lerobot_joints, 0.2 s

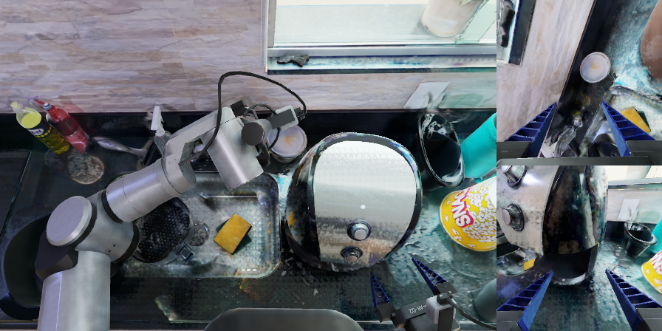R joints 64 -46 -13 -138 5 -16 -46, 249 -310 290, 93 29 -25, 30 -96 1, 103. L joints -85 34 -50 -86 49 81 94, 561 -7 375, 61 -22 -76, -77 -38 -51, 91. Camera 139 -2 1027, 45 2 -89, 0 -100 -3
{"right_j1.pos": 64.1, "right_j2.pos": -45.7, "right_j3.pos": -13.2, "right_j4.pos": -138.1, "right_j5.pos": 5.3, "right_j6.pos": -16.2, "right_j7.pos": -46.1, "right_grip.pos": 100, "left_j1.pos": -85.4, "left_j2.pos": 34.3, "left_j3.pos": -49.6, "left_j4.pos": -85.7, "left_j5.pos": 49.1, "left_j6.pos": 80.9, "left_j7.pos": 94.4, "left_grip.pos": 88}

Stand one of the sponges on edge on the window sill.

{"right_j1.pos": 64.1, "right_j2.pos": -45.7, "right_j3.pos": -13.2, "right_j4.pos": -138.1, "right_j5.pos": 5.3, "right_j6.pos": -16.2, "right_j7.pos": -46.1, "right_grip.pos": 100, "left_j1.pos": -77.9, "left_j2.pos": 35.6, "left_j3.pos": -47.1, "left_j4.pos": -90.7, "left_j5.pos": 50.9, "left_j6.pos": 84.2, "left_j7.pos": 88.1, "left_grip.pos": 88}
